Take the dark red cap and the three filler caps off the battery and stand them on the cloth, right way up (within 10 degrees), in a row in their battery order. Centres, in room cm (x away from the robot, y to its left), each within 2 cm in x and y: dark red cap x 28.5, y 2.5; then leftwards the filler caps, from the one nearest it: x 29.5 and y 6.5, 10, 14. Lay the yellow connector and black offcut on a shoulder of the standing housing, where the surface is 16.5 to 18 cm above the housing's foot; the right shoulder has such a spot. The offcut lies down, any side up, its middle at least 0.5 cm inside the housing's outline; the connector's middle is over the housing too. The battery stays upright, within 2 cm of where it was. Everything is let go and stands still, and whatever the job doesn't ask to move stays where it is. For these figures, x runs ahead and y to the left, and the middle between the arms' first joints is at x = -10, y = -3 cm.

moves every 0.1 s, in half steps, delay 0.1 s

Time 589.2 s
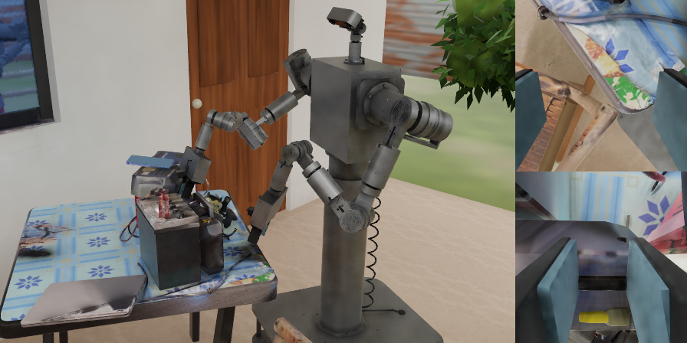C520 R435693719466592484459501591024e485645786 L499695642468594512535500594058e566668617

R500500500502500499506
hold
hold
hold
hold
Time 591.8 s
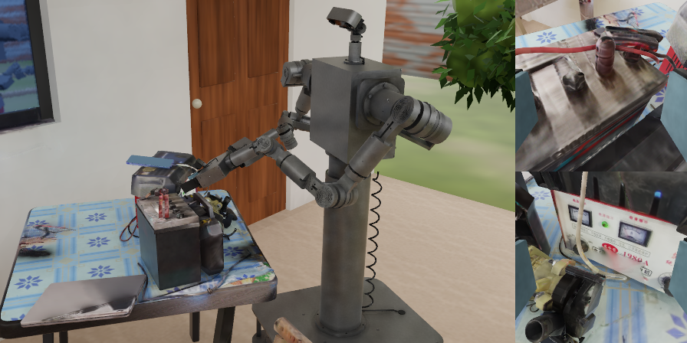C520 R465689779416541464461501592077e533660865 L440668683415550519522501598062e550657637

R515516552500500506505 L458508512502500506494
R508510531499500504500 L477506505
R504504513e518492509 L488504502e487486494
R501504504e513502500 Le493492490
hold
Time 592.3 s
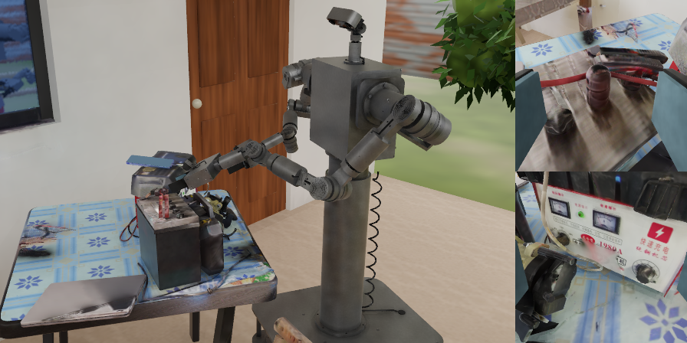C520 R467690787415537463460500592081e539651875 L433669685414547519521500598057e547653639

hold
hold
L490506503500500500492
L482512504500500500492
L472518503500498500482
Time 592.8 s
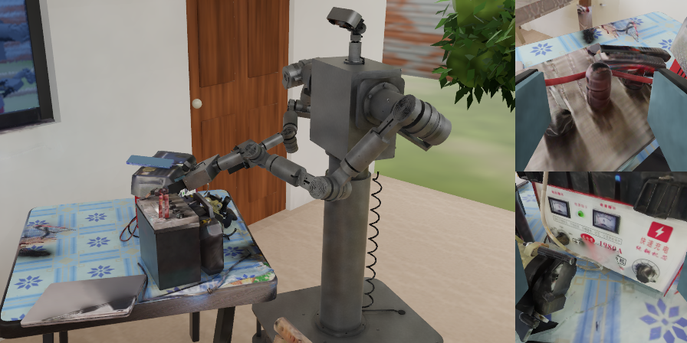C520 R467690787415537463460500592081e539651875 L431671686414547519522500598050e546652639

L463524503500498500484
L472520505500500500492e480472504
L480516504e483476499
L484512501
L486510502
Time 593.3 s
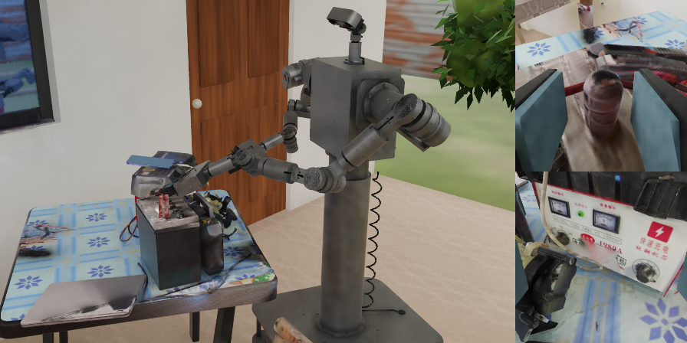C520 R467690787415537463460500592081e539651875 L424676686414547518521500598034e542647641

L492504502500500500479
L497500499498500501479
L500500500500500500492
L500500500500500500494
L500498500500500500494
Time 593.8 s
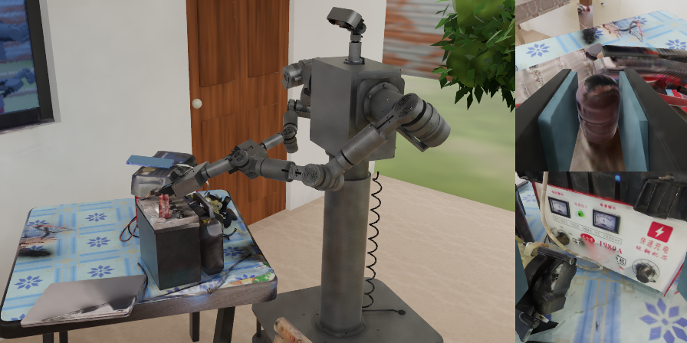C520 R467690787415537463460500592081e539651875 L423677687414547518521500598020e541645641

L500500500500500500493
L500494500
L500484500500500500504
L500478500
L498474501
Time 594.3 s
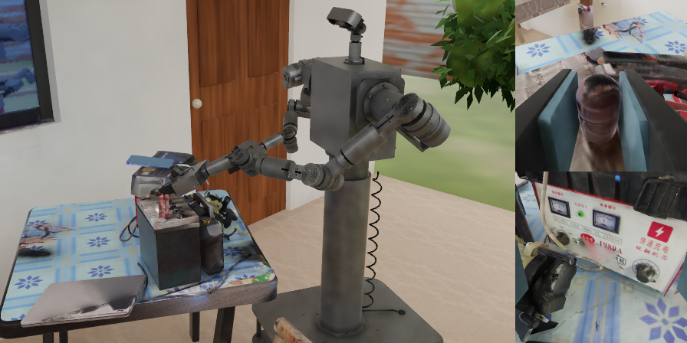C520 R467690787415537463460500592081e539651875 L423674687414547518521500598020e540644641

L500480500
L500484500
L500492500
hold
L500500500500500500490
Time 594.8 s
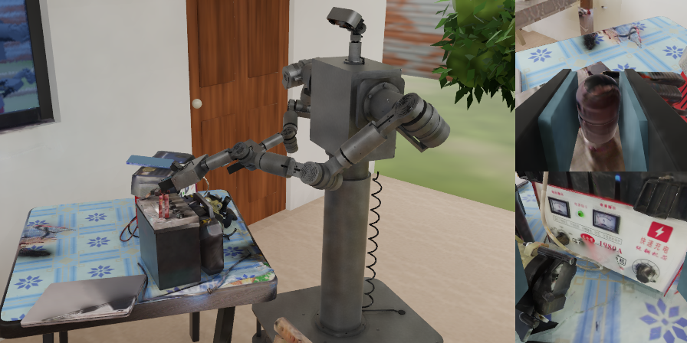C520 R467690787415537463460500592081e539651875 L423671687414547518521500598020e540644640

L500500500500500500504
L513500500
L525498500500502500500
L554496497500506500500
L578494496500508500500
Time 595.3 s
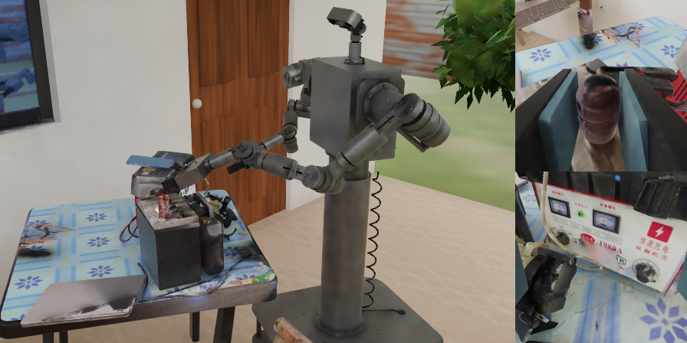C520 R467690787415537463460500592081e539651875 L429669686414547520523500597020e544649636

L601502493500512500500
L615506490500516500500e571576458
L617522483499522498500e585576456
L613534478501524497500
L608548469500528500500
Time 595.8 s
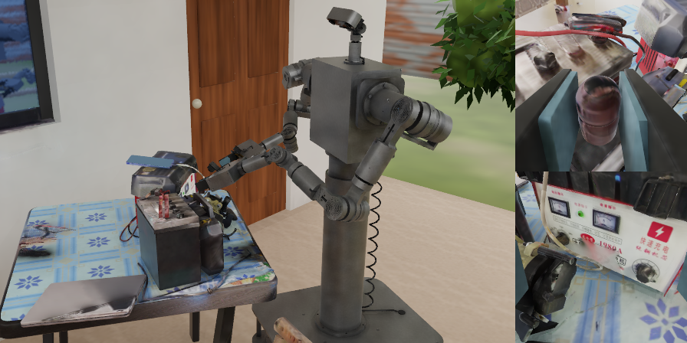C520 R467690787415537463460500592081e539651875 L459672683419547534539500592020e561665621

L603558469500532500500e594536415
L593576468499530498500e597530435
L586584474499526498500
L570598484499518498500
L556610490499514498500
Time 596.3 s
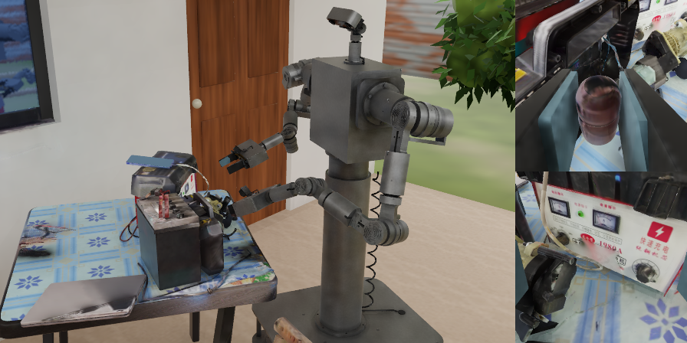C520 R467690787415537463460500592081e539651875 L483692677431546555562500578020e583672603

L540612502499510498500e557524513
L527610506e547530535
L520588510501502497500
L517572507
L510546505e515512520
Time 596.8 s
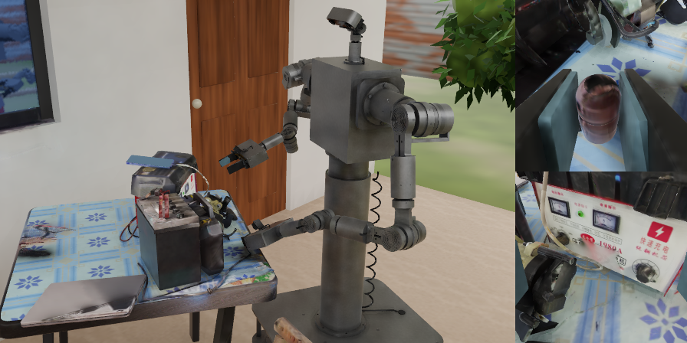C520 R467690787415537463460500592081e539651875 L491718679434547559567500574020e593676604

L507528502e512510519
L503512501
hold
hold
hold
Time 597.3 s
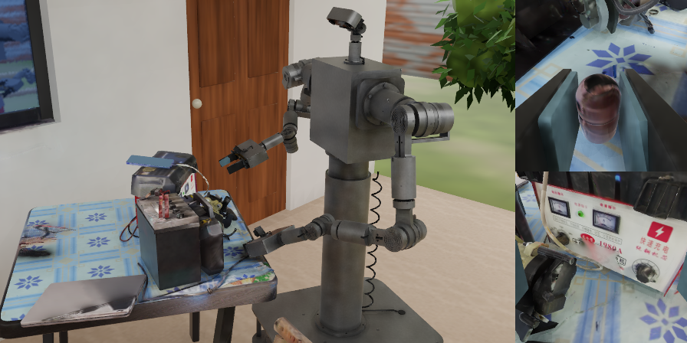C520 R467690787415537463460500592081e539651875 L492722679435547559567500574020e595677607

L500510500
L499522498
L497528499
L497530499
L499522498
L500516500
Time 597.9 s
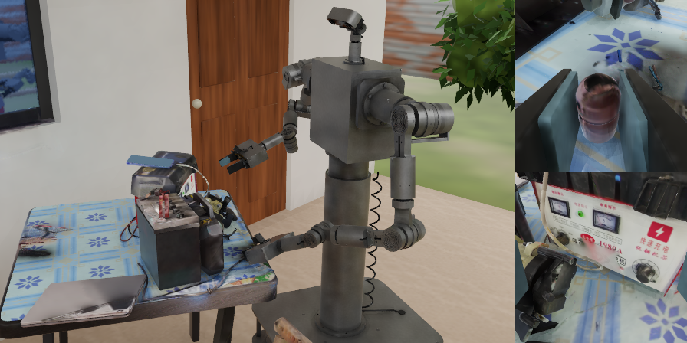C520 R467690787415537463460500592081e539651875 L491728678435547559567500574020e594677607

L500508500500500500515
L500500500500500500515
L500500500500500500506
hold
hold
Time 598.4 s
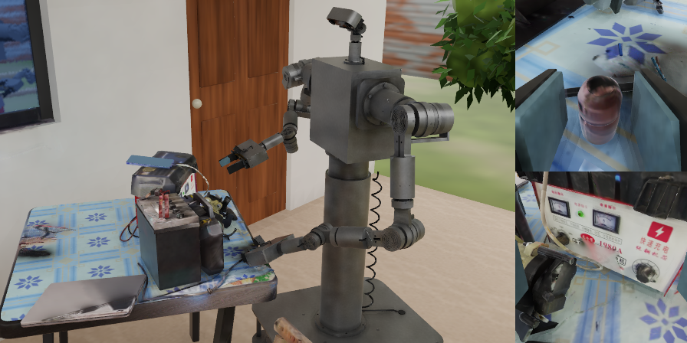C520 R467690787415537463460500592081e539651875 L491729679435547559567500574034e594677607

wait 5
L505486496
L508472493
L509444489501498502500
L506420487503496503500
L488400495506490506507
L470384505507484510507e520524561
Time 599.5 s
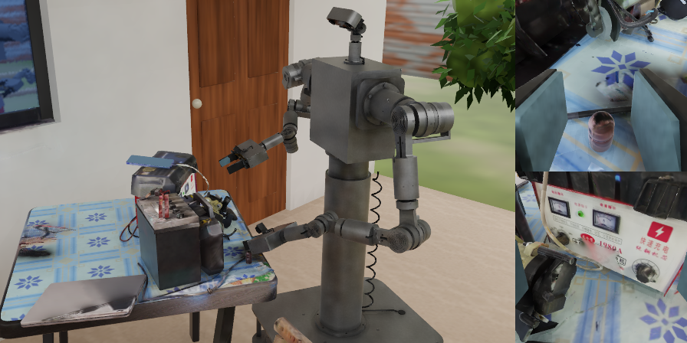C520 R467690787415537463460500592081e539651875 L492712677431545557564501577038e597678610

L456380508508480512510e505526587
L448382508509476510507
L427394507507468508500
L409406504504462507500
L394422505505458503500
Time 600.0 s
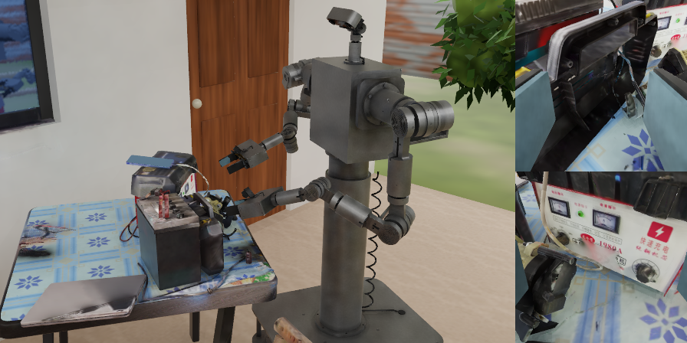C520 R467690787415537463460500592081e539651875 L474682678415536538541502591048e591680633

L385436503503454503500e417458628
L384450504503458501500e396454542
L384462504502462499500
L399478499499474503500
L416492502497486503500e409444464
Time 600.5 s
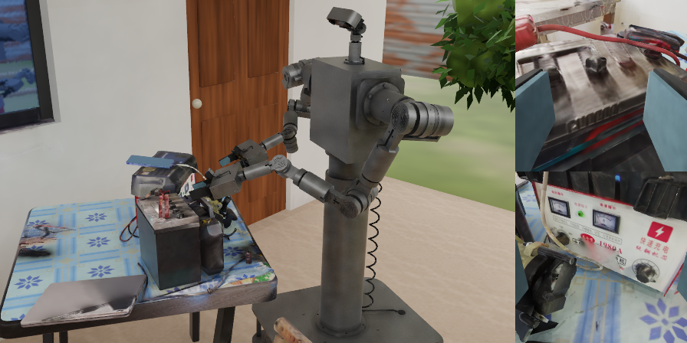C520 R467690787415537463460500592081e539651875 L443671678406534505505500600048e567670650

L444500497498492501500e435458468
L467500496
L485502499
hold
hold
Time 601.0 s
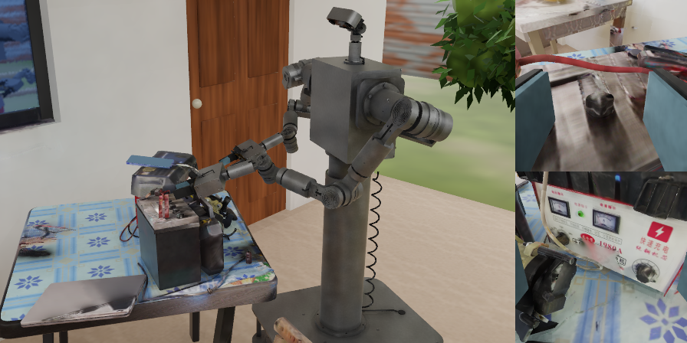C520 R467690787415537463460500592081e539651875 L435672678406535501501501600048e556662645

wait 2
L494506500500498500495
L487512500500498500495
L479516500500500500486e476480483
L472522498500500500488e470474480
L473516496498500501494
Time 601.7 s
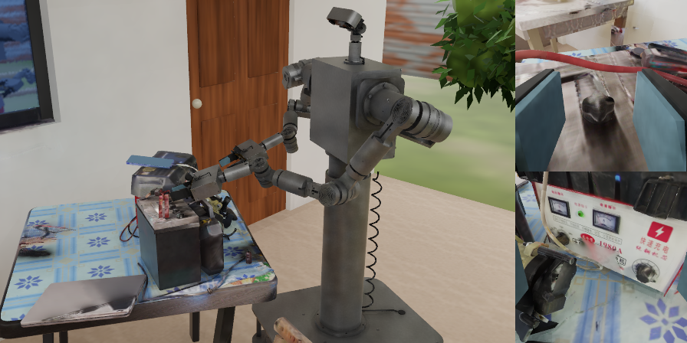C520 R467690787415537463460500592081e539651875 L431676677406535500500500600033e553659644

L479510499
L483508499
L487508500
L494504500500500500479
L498498501498500501479
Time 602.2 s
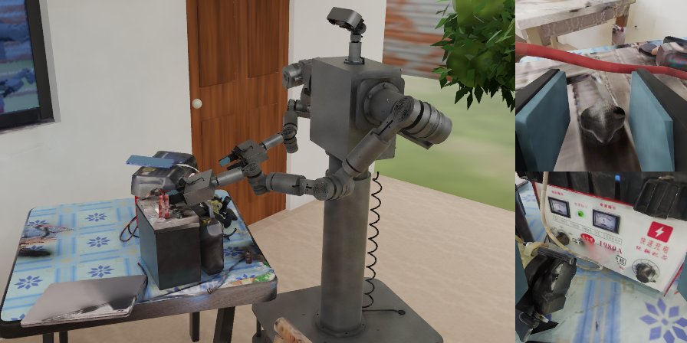C520 R467690787415537463460500592081e539651875 L427678677406534500500500600019e549656644

L499500498500500500491
L500500500500500500493
L500500500500500500493
L500500500500500500493
L500492500
L500486500
L500480500
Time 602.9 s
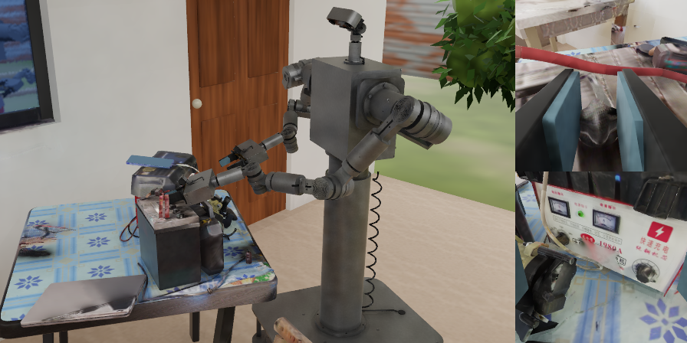C520 R467690787415537463460500592081e539651875 L427678677406535500500500600018e549655644

L500474500e491492486
L498476501e489490487
L499484498
L500492500
hold
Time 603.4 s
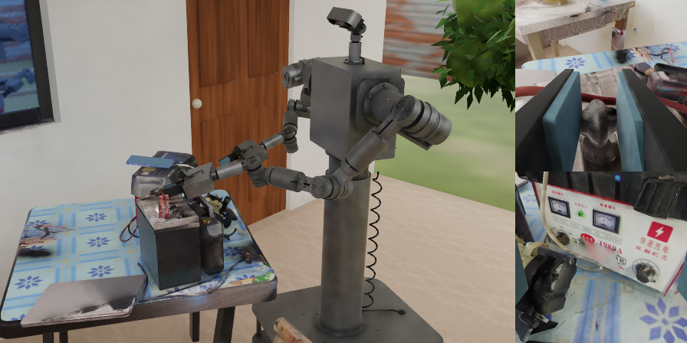C520 R467690787415537463460500592081e539651875 L427672677406534500500500600017e548654642

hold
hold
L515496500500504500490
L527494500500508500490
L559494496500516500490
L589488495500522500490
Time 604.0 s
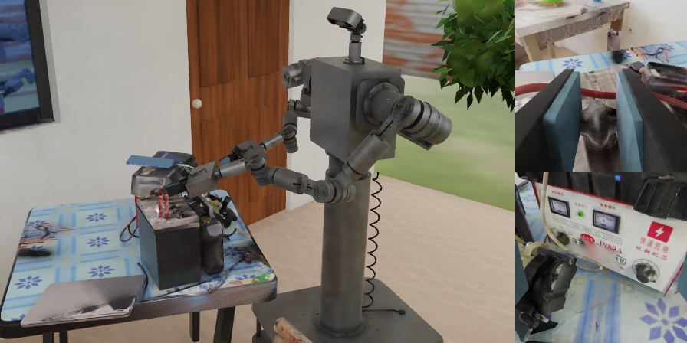C520 R467690787415537463460500592081e539651875 L434670677406534507507500600017e553659634

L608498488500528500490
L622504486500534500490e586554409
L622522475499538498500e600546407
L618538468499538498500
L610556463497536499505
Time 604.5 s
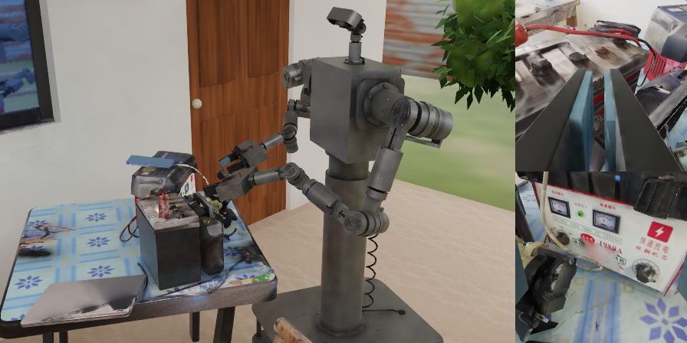C520 R467690787415537463460500592081e539651875 L465672673413534537539500592005e571669612

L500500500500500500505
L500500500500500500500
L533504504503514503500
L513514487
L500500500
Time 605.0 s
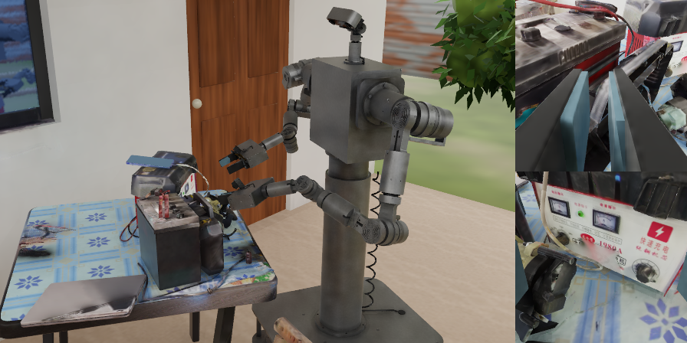C520 R467690787415537463460500592081e539651875 L471676671417534544546500589009e578669601

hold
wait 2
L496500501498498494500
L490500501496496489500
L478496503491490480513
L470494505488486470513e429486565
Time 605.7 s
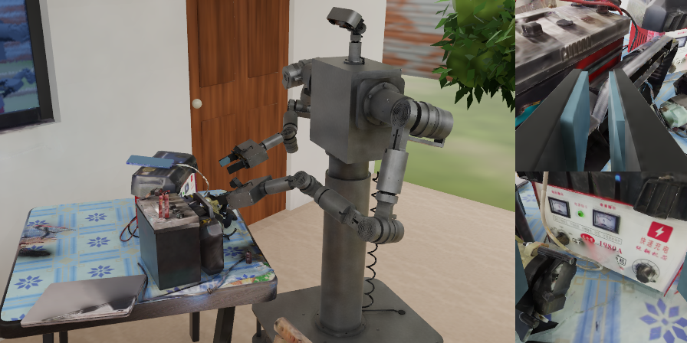C520 R467690787415537463460500592081e539651875 L469677671419544538542500591018e570665605

L459490511486482463518e407474595
L451494512485476454514
L449490512487478458512
L451494512489480459508e411416590
L459500509491482467507e435424578
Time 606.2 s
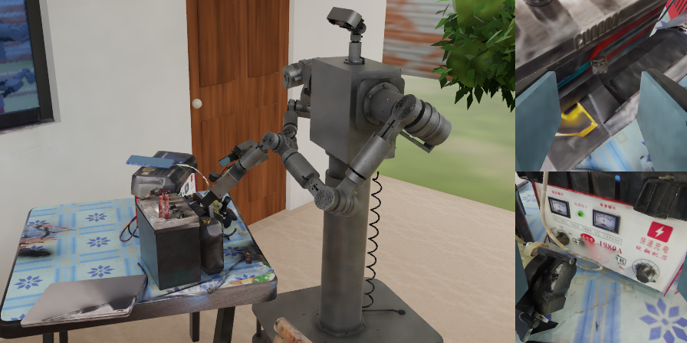C520 R467690787415537463460500592081e539651875 L458678672439578514522499598043e547651624

L468498510494486475505
L478498505496492482500
L489498504499496490500
L494500502
hold
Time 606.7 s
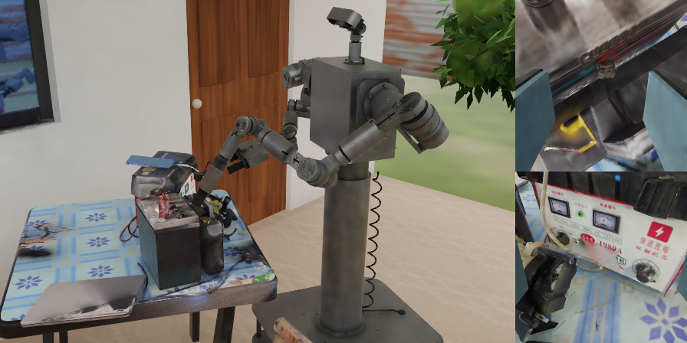C520 R467690787415537463460500592081e539651875 L453678674451587507514500599048e537639635

hold
hold
L515498500499498504500
L528498502501498508500
L558508504502496518487
L585510504502492527487
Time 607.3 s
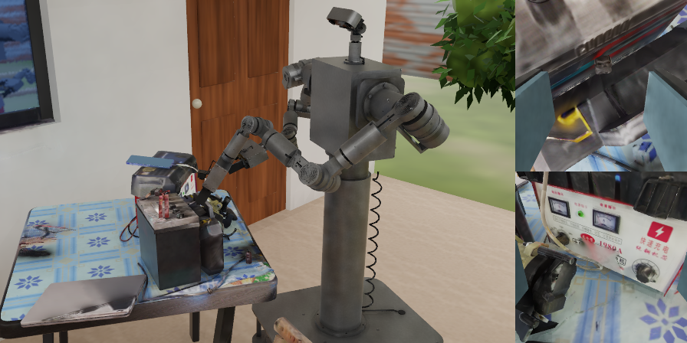C520 R467690787415537463460500592081e539651875 L459677674443582506512501599040e544647634

L584544507504492524482
L570568507504492524486
L552602506502492518482e617598517
L534626508500492515486e621586530
L519622507501492510490
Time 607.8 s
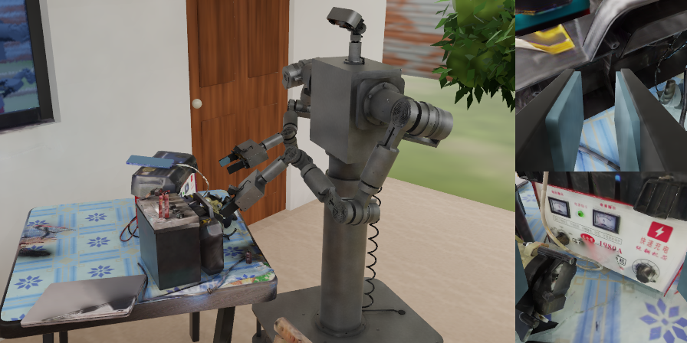C520 R467690787415537463460500592081e539651875 L474696676425566503504500600012e566670633

L503608503500494506494
L486592502e540518533
L475582502499498503500e527512544
L472572503
L467566502
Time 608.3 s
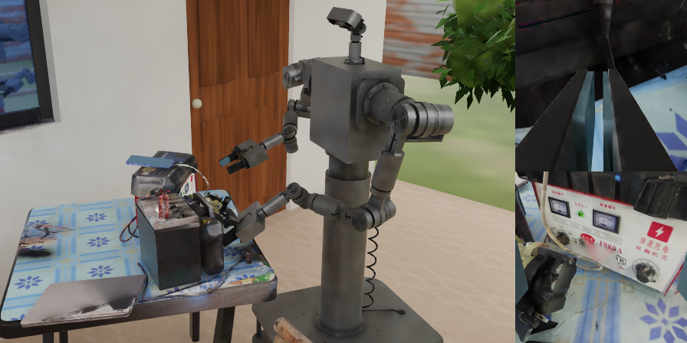C520 R467690787415537463460500592081e539651875 L470722677423563501501500600004e577677639

L473542502
L484522501e494494521
L492512501e501498516
L500504500
hold
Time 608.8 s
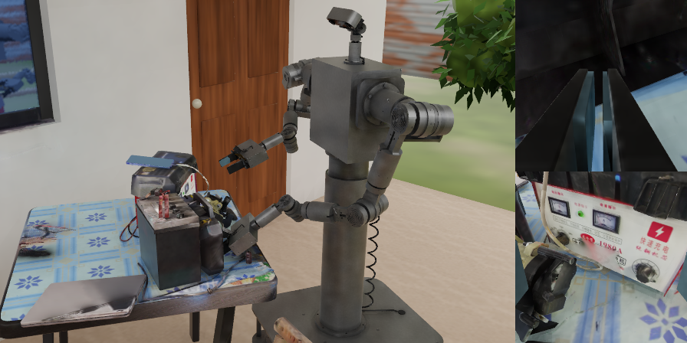C520 R467690787415537463460500592081e539651875 L465727677423563500501500600004e575675643

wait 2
L498502501
L498504501
L498504501
L498504501
L498504501
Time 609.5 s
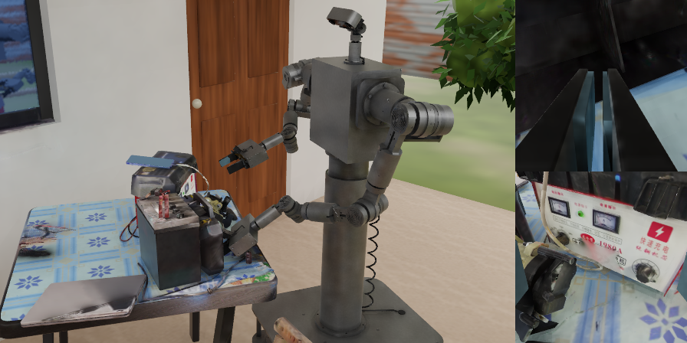C520 R467690787415537463460500592081e539651875 L465728678423563500501500600004e574675643

L500506500
L500506500
L498506501
L498504501
L498502501
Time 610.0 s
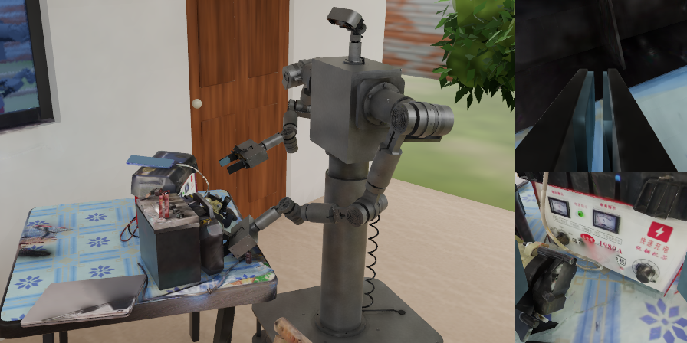C520 R467690787415537463460500592081e539651875 L465730678423563500501500600004e574675643

L498504501
L498504501
L498504501
L498506501
L498506501
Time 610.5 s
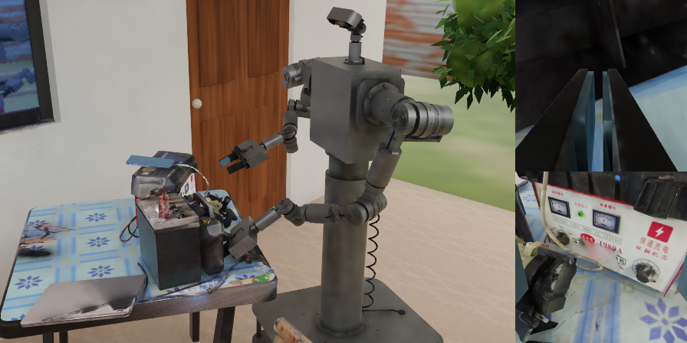C520 R467690787415537463460500592081e539651875 L465731678423563500501500600004e574675644

L498504501
L498504501
L497504499
L497504499
hold
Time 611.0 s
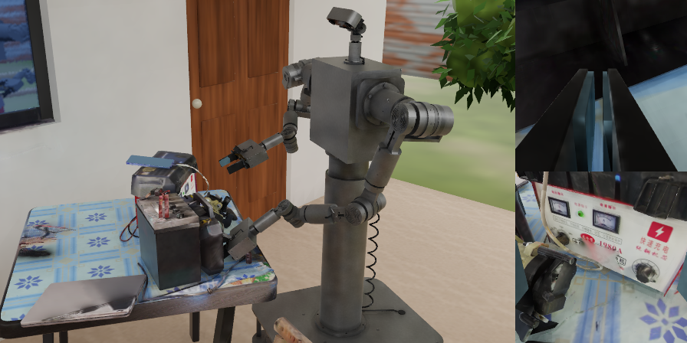C520 R467690787415537463460500592081e539651875 L464732678423563500501500600004e573674644

L500504500
L500504500
L500504500
L500506500
L500506500
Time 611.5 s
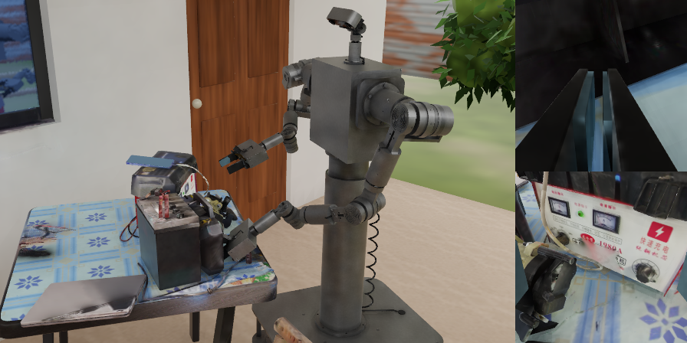C520 R467690787415537463460500592081e539651875 L464733678422563500501501600004e573674644

L500500500
hold
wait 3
L498500501
L496502499
hold
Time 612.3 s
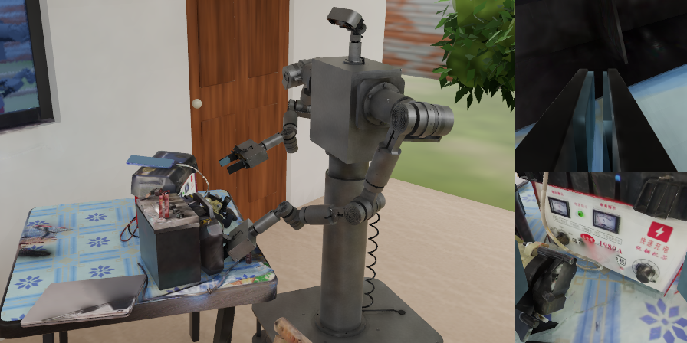C520 R467690787415537463460500592081e539651875 L464733678422563501501500600004e573674644

L497500497
L495500497
hold
L500500500
hold
